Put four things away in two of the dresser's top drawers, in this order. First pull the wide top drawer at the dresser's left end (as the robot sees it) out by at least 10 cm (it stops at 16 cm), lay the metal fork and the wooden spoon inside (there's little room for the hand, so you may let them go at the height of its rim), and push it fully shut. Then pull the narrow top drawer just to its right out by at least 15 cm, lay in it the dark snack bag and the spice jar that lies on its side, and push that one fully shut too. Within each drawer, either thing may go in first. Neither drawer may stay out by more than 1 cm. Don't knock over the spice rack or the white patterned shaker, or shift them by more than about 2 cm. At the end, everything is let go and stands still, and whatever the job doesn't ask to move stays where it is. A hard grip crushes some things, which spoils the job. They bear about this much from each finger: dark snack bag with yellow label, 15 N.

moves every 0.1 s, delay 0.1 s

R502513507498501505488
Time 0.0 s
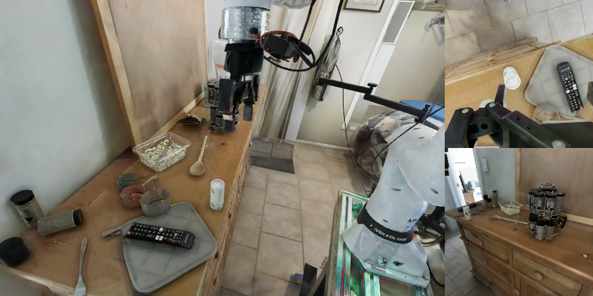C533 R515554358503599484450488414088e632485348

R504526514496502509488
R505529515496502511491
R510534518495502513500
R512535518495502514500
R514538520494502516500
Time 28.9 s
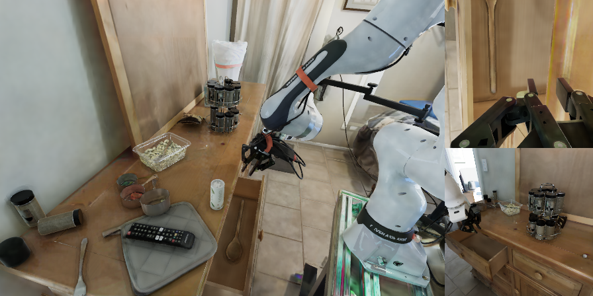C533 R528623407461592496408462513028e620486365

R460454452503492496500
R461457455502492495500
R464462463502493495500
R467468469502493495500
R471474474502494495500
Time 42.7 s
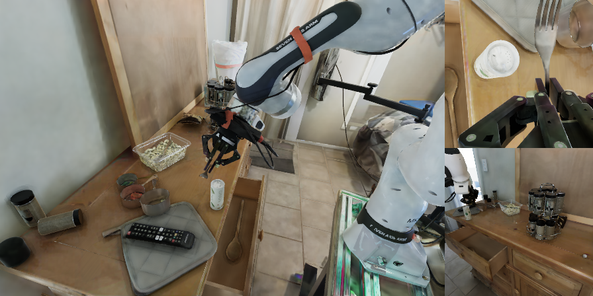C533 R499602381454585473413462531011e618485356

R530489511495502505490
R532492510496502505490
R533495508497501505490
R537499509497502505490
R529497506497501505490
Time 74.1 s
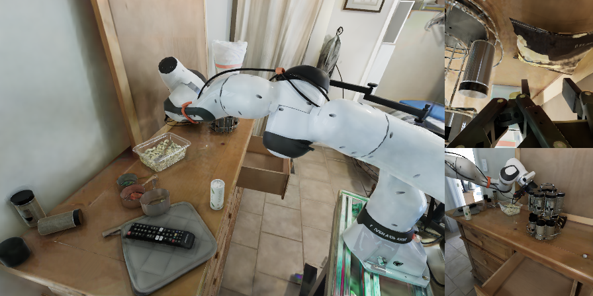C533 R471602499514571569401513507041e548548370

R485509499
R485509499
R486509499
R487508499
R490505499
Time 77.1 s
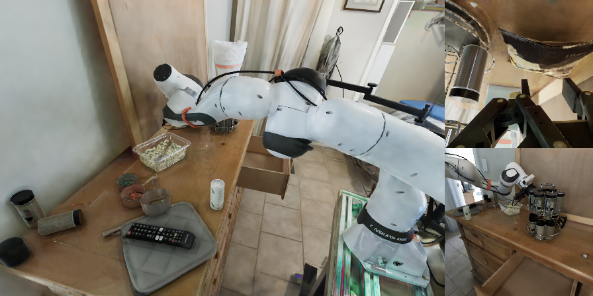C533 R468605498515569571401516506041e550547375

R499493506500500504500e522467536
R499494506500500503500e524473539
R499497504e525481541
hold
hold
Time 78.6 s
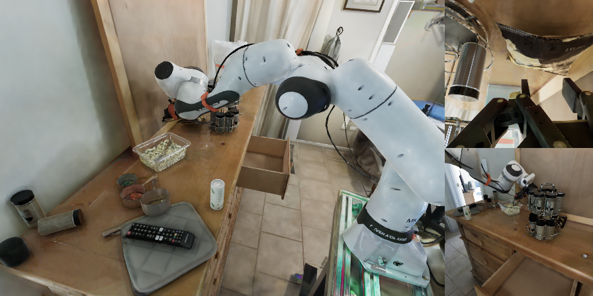C533 R468604499514569571401512507041e558536389

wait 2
R500501502
R501503504501499499500
R501504507
R501505510502500499500
R501505512503500499500
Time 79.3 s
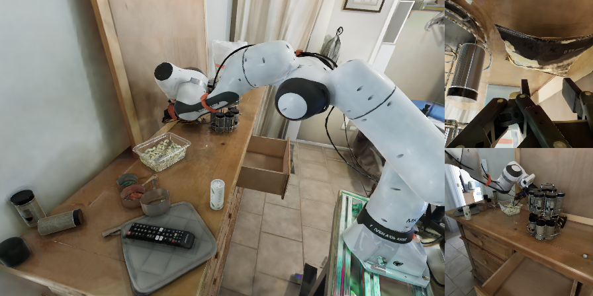C533 R468605500514569571401513507041e558538389

R501504513504500499500
R501504512504500500500
R501503512504500500500
R500503512503499500500
R499502513503499500500
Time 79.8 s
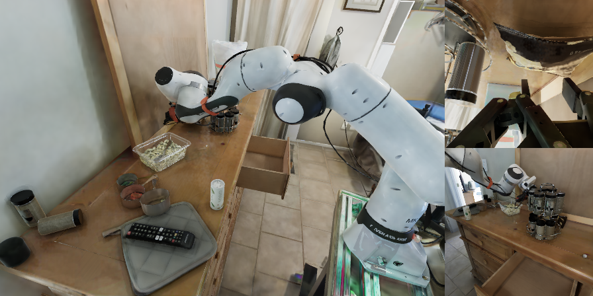C533 R469607503515567573401514507041e558541390

R499503513504499501500
R499503514504499501500
R499504514504499501500
R498502511503499501500
R498502511503499501500
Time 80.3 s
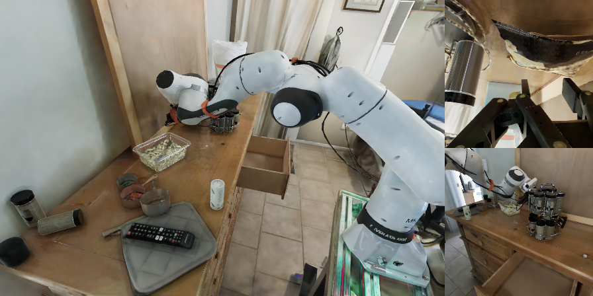C533 R469609506516565574401514508041e557543392

R498503511503499501500
R498504512503499501500
R500500500500500500500
R500500500
R500498499
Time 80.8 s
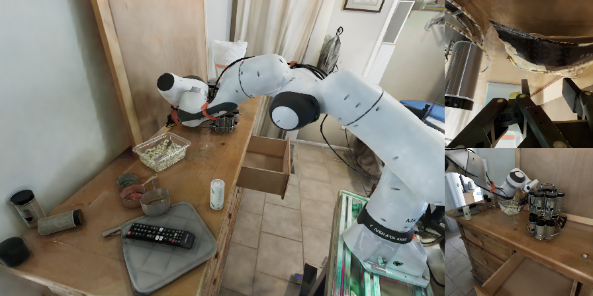C533 R470610508516564575401515508041e557546393

R500498499
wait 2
R500500502
R500501504501499500500
R500502505
R500504508
R500504511
R499503511502499501500
R499504510
R498505509
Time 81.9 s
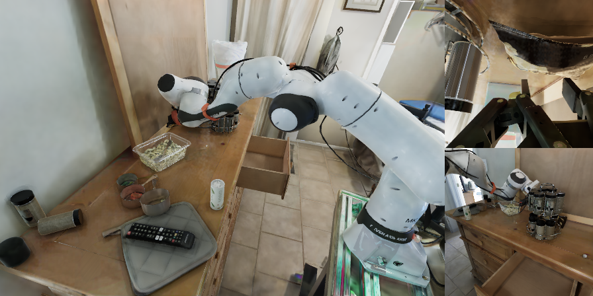C533 R470611509516564575401515509041e557547393

R497506507
R497506506
R497506505
R497506505
R497506505
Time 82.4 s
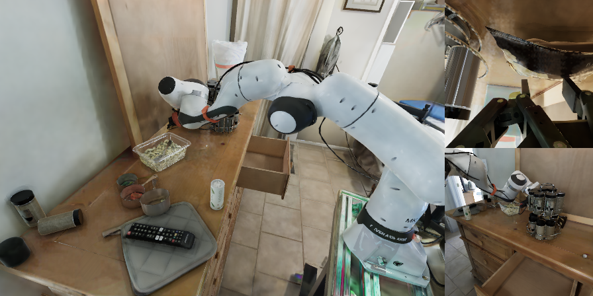C533 R470614510516564575401515509041e557549394

R497506505
R498507505
R498509505
R498510504
R498511504
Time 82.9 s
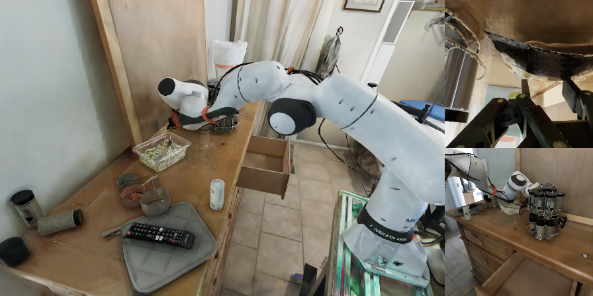C533 R470614510516563576401515509041e557550394

R500500500500500500500
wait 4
R501503500
R501506500
R500508498
R500510497
R499509493498499501500
R498509489497499501500
R496510484494499502500
R496510479492499502500
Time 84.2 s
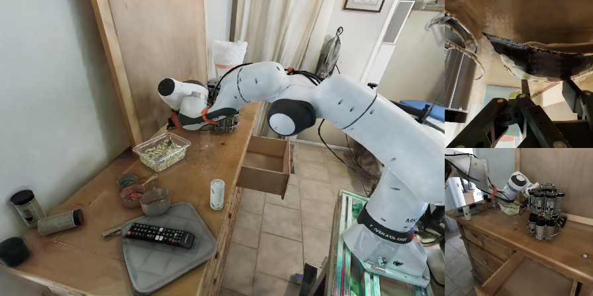C533 R469614510516563576401514508041e557550394

R495510474489499503500
R495510470487499502500
R497510468486498502500
R500510467485499501500
R502509468485499500500
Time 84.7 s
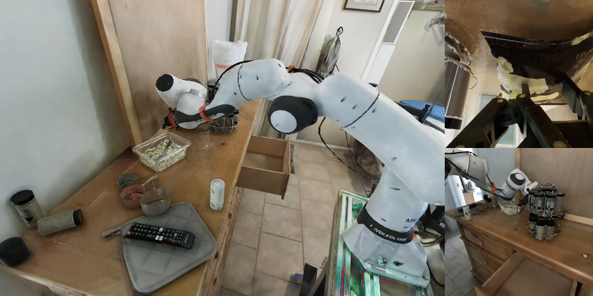C533 R465615503512571570401510507041e557548393

R502506469485499500500
R501502469487499500500
R500499469489499500500
R500499467491499500500
R500499465492499500500
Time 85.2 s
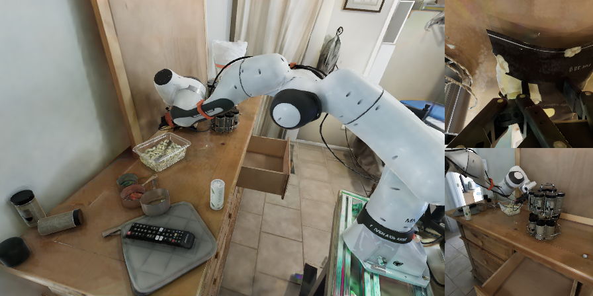C533 R463617494511578561401509505041e557545392

R501499464493499499500
R501498462494500499500
R501498462495500499500
R501497461495501500500
R502498462496501500500
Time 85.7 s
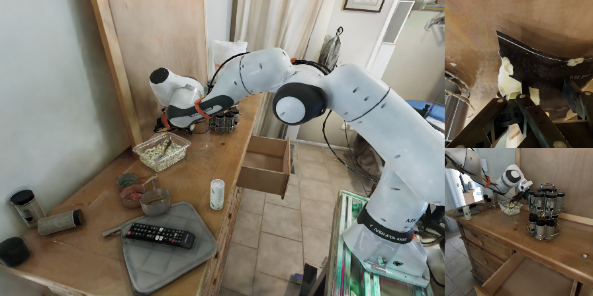C533 R460618485509581558400510503041e557541389

R503497463496502500500
R504497468496502499500
R505497472496502499500
R505494476497502500500
R506492478
